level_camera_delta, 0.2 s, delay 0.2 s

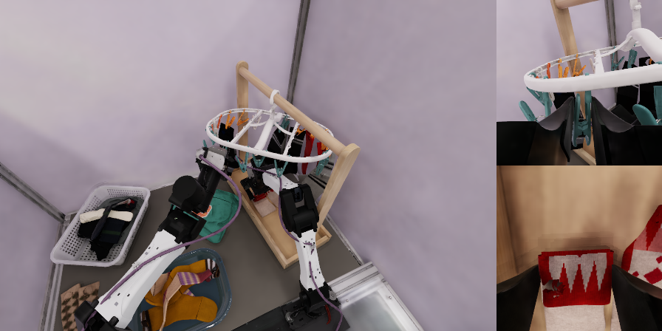R 41 889 625, -23 91 35, 84 0 54, 71. L -73 449 478, 32 -32 89, 94 20 -27, 17. Camera 916, 0 73 68, 100 0 0

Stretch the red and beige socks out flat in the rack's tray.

R501465494511501506495 L500500500500500500494
